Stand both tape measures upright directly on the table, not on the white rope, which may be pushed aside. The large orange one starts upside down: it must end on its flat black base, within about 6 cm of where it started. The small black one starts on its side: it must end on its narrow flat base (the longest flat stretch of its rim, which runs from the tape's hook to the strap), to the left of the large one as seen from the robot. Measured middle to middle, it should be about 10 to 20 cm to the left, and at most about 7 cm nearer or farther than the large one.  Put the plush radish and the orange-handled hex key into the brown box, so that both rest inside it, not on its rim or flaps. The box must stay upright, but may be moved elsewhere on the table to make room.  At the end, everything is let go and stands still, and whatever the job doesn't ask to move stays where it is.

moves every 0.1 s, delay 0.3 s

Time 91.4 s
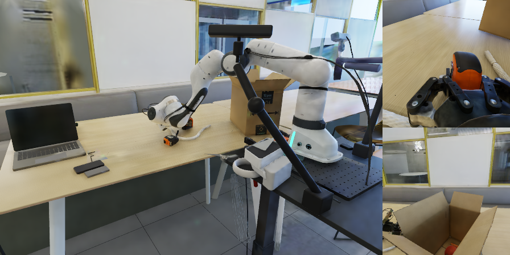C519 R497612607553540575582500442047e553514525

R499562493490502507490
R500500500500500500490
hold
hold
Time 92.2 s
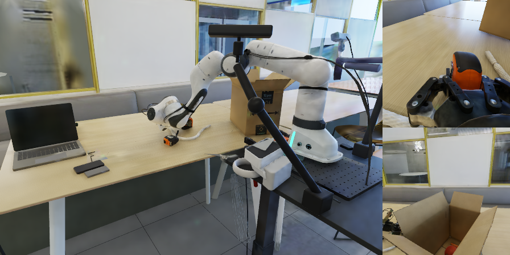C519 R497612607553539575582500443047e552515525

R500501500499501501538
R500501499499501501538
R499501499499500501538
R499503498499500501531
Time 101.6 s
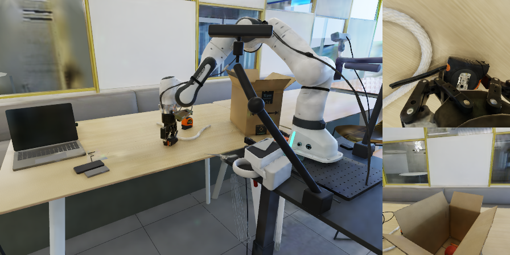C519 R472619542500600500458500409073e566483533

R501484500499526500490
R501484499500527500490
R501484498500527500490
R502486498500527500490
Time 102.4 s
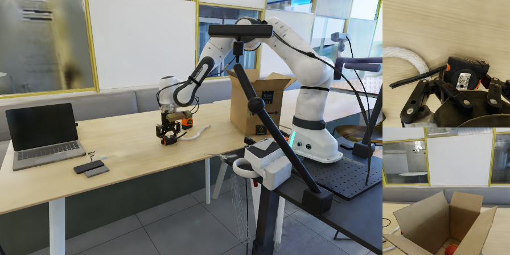C519 R471619544500600499419500441073e564482530

R503491497499511500490
R504491497499506500490
R504491497499504500490
R504491497
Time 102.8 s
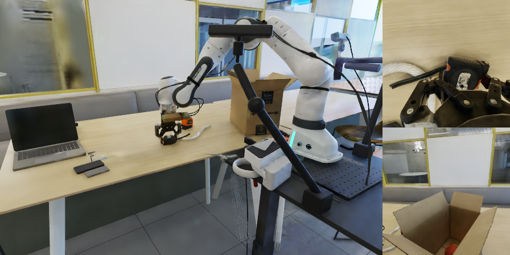C519 R471619544500600500409500458073e563482528

R504491497
R504491497
R504491497
R504493497
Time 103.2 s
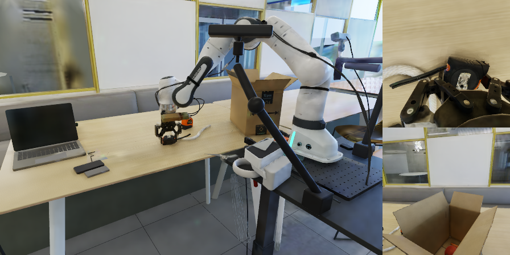C519 R471619544500600499408500461073e563482528

R504495498
R504498499
R502500500
hold
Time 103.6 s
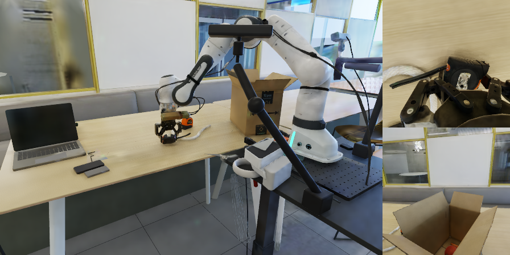C519 R471617543500600499408500462073e564480527

hold
R499501500
R498501500
R499501500
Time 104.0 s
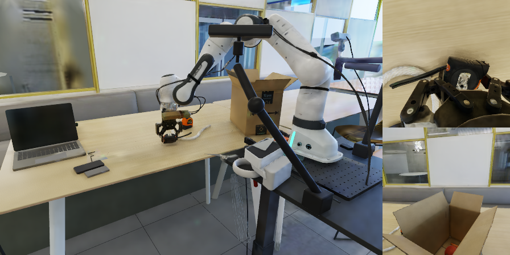C519 R472617543501600499408500462073e564479527

R498501500
R498501500
R498501500
R498501500
R499501500
R498501500
R498501500
R498501500
R498504500500507500490
R498506500500515500490
R498506500500514500490
R498505501500509500490
R498504501500505501490
R498504501500503501490
R498504501500502500514
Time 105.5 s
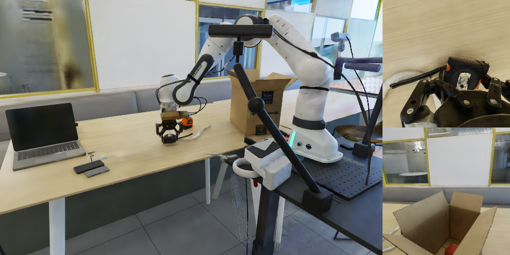C519 R472617543501600499404500471073e564479526

R499504501500502500512
R498504501500501500512
R498503501501501500507
R499503500
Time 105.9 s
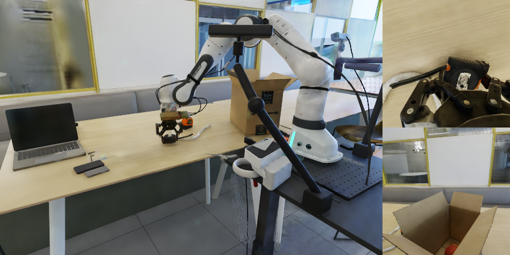C519 R472618543500600498404500473078e564479526

R499503499
R500502499
R500501501
hold
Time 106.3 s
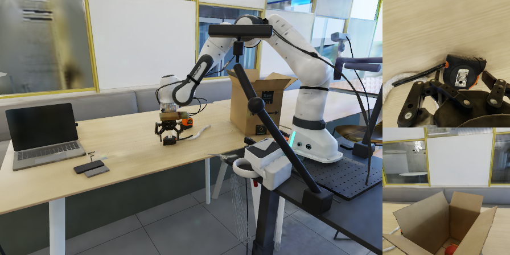C519 R472618543500600499403500474085e563480526

hold
hold
R501500499493497498500
R501500498487495495500
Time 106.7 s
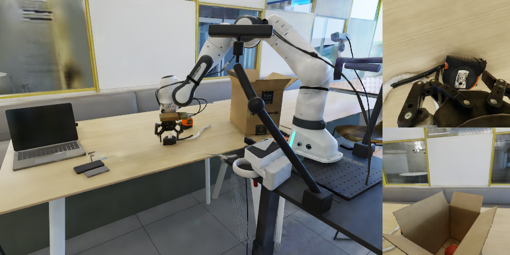C519 R472618543500600499403500474085e563480526

R502500497480494493500
R501499498477493492500
R500498498475492492500
R498499497474492492500
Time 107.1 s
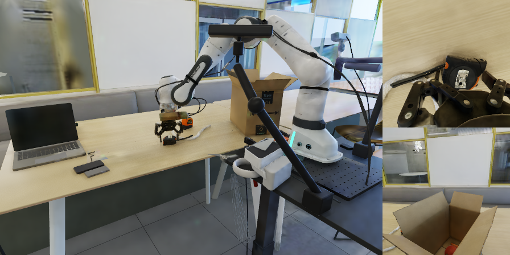C519 R472618543504600492404502472085e563483528

R497499495474492492500
R495499494474492493500
R495499494474492493500
R494498495474492493500
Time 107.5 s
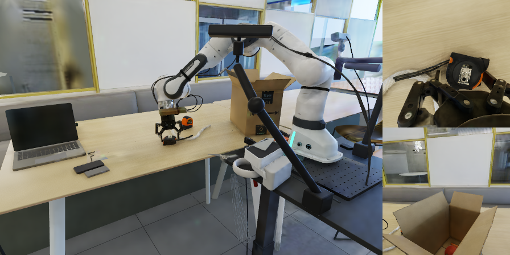C519 R474618543514595471406503466085e563492535

R494499497480495496500
R493500499487497498500
R494499498492499500500
R496496497495499500500
